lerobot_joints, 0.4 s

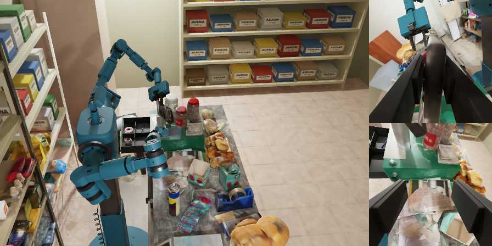R joints 21 80 150 108 57 -17 -138, 413 57 300, 23 72 -65, 97 -14 20, 52. L joints 130 -36 -96 -104 -24 -63 -18, 354 291 368, 2 -95 -31, -84 15 -52, 18. Camera 341 -1552 1530, 8 81 -58, 100 -9 0
{"right_j1.pos": 21.0, "right_j2.pos": 79.7, "right_j3.pos": 150.0, "right_j4.pos": 108.1, "right_j5.pos": 56.9, "right_j6.pos": -16.9, "right_j7.pos": -138.3, "right_grip.pos": 72, "left_j1.pos": 130.0, "left_j2.pos": -36.3, "left_j3.pos": -96.0, "left_j4.pos": -104.1, "left_j5.pos": -24.1, "left_j6.pos": -62.8, "left_j7.pos": -18.0, "left_grip.pos": 26}

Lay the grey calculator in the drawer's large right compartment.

{"right_j1.pos": 21.0, "right_j2.pos": 79.7, "right_j3.pos": 150.0, "right_j4.pos": 108.1, "right_j5.pos": 56.9, "right_j6.pos": -16.9, "right_j7.pos": -138.3, "right_grip.pos": 71, "left_j1.pos": 112.9, "left_j2.pos": -13.4, "left_j3.pos": -85.1, "left_j4.pos": -107.2, "left_j5.pos": -2.7, "left_j6.pos": -69.8, "left_j7.pos": -14.0, "left_grip.pos": 0}
